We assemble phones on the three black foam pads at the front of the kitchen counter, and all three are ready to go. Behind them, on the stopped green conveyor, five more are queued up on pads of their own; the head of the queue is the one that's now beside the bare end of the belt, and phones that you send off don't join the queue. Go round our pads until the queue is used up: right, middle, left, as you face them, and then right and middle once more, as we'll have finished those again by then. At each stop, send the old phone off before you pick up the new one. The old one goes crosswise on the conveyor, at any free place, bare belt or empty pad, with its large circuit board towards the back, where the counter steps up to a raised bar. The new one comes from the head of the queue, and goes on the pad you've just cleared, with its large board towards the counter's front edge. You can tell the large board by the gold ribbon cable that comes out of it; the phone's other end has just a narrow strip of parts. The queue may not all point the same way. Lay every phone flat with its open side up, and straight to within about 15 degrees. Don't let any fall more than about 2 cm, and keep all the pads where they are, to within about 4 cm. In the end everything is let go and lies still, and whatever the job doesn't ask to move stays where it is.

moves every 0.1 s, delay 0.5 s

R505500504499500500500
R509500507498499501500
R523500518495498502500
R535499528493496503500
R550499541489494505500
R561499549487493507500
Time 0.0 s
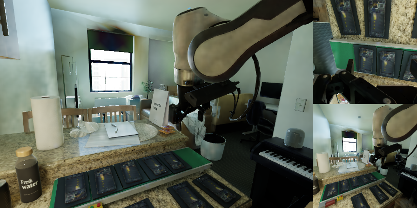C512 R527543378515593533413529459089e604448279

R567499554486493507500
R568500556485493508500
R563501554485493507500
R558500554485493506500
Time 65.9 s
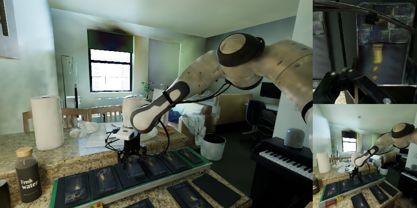C512 R469613417500600499589500546076e564488379

R497506513
R497504512
R497503512
R498503512
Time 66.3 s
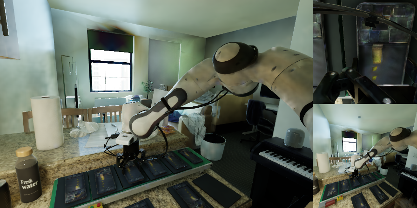C512 R469619418500600498587501549076e563493381

R498503512
R498503513
R498503510
R498502507
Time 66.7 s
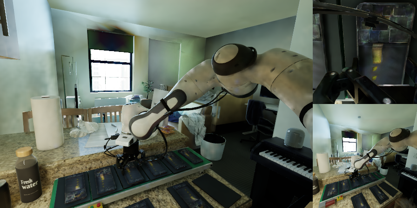C512 R468620418500600498587501549076e563494381

R499501503
hold
hold
hold
hold
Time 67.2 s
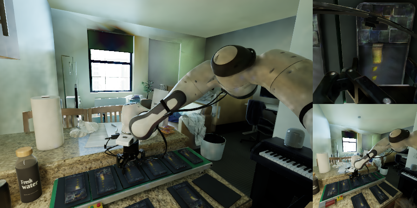C512 R468621421500600499587500549076e562495381

hold
hold
hold
hold
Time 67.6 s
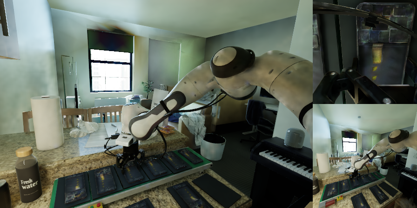C512 R467621421500600500587500549076e562496382

hold
R501499499500500500514
R501499499500500500513
R501490499500500500513
R501481499500500500506
R496471496
R493463492
R479470482499502500500
R468481473498503500500
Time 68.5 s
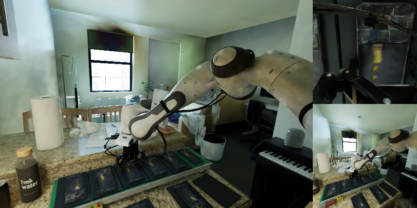C512 R467621421500600500587500549086e562496381

R452492463498504500500
R439499456498505500500
R440505460498505500500
R447511468497504500500
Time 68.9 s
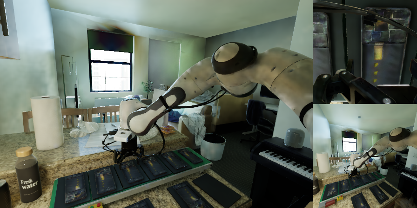C512 R465614421500600502587499549089e561493380

R465523482497504500500
R479532494497503501500
R490536501496503501500
R495535503496503501500
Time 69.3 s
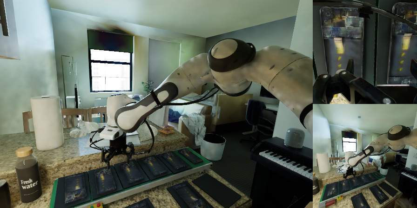C512 R452609411500600502588499547089e555493376

R495528503497502502500
R493521502498501502500
R492513501
R491509501
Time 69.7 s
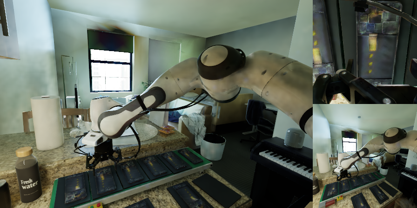C512 R442613404502600503589497546089e546498372

R492507501
R493506501
R494507501
R495507501
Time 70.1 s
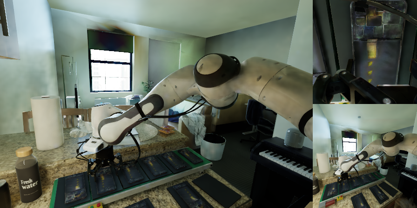C512 R443620404503600501590497544089e544503372

R495507500
R496505499
R497503499
hold
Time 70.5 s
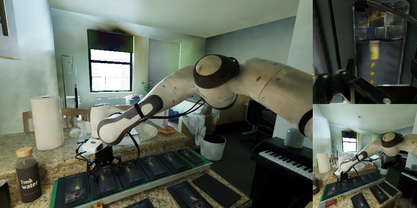C512 R442620404502600501590497544089e544504372

hold
R500498500
hold
hold
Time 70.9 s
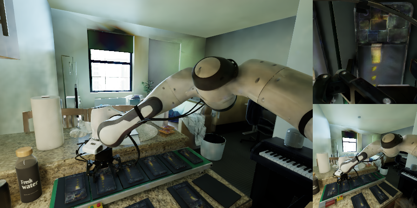C512 R441622405501600501590499544089e543505372

hold
hold
hold
hold
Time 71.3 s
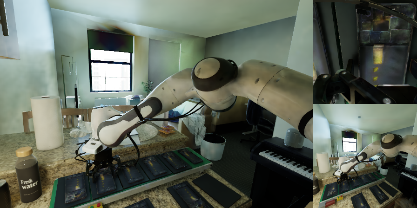C512 R440622405500600500590500544089e543506372

hold
R501499499500500500474
R501500499500500500474
R501499499500500500476
R501498499500500500486
R502490499500500500487
R502481499500500500487
R506469500500503500490
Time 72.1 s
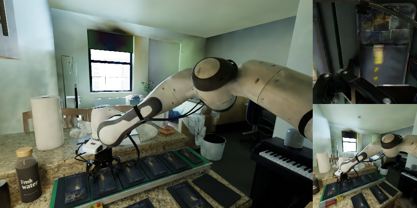C512 R440622405500600500590500544081e543506372

R512459499500506499490
R532465499500517499490
R551475499500528498490
R575485499499542498490
R591492500500551499490
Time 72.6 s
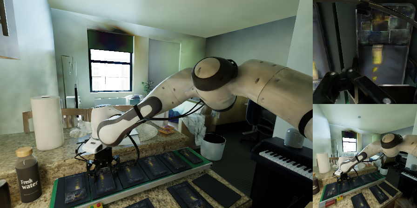C512 R440620405500600500590500544076e544505372

R604494500500558499490
R611493498501562498490
R613490495501564498490
R611488492501564498490
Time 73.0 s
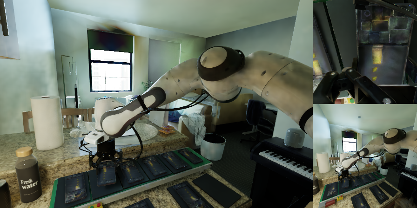C512 R444613406499600500596501528076e548496372

R609487490501564498490
R607487490501564498490
R605487490502564498490
R603488490502564498490
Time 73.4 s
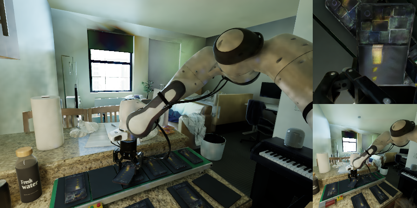C512 R470614410499600498596501471076e561482374

R601488490502564499490
R598489490501564499490
R597490490501563499490
R595491491501563499490
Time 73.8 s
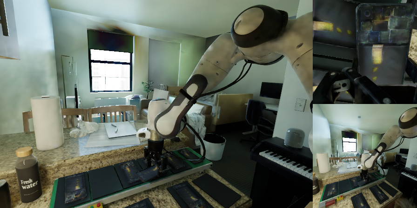C512 R501614412499600498558499418076e572468368

R591491491501561499490
R587492491501560500490
R572495490500551500490
R558498490500542500490
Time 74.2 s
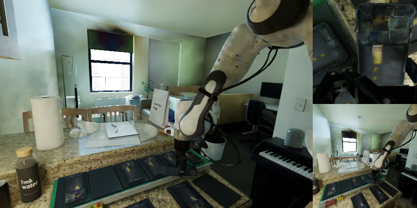C512 R531613414500600499495499400076e580459361

R535512489500528500490
R517524489500517500490
R504538489499509500490
R496549490499504500490
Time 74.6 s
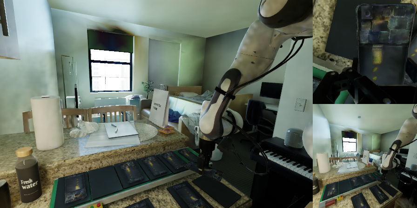C512 R560612416500600500437500422076e587454356

R492551492
R491549495
R491540498
R492531499
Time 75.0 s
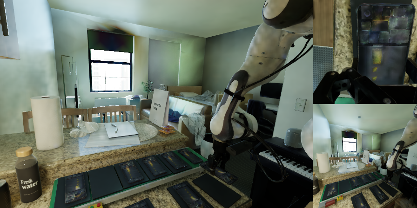C512 R574614416500600501417501445076e590454357

R493522499
R492515498
R492510497
R492507497
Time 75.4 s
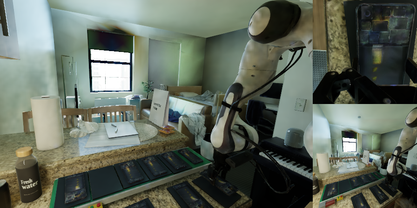C512 R575626414500600501415501447076e587461366

R492506496
R492506495
R493506495
R495504497
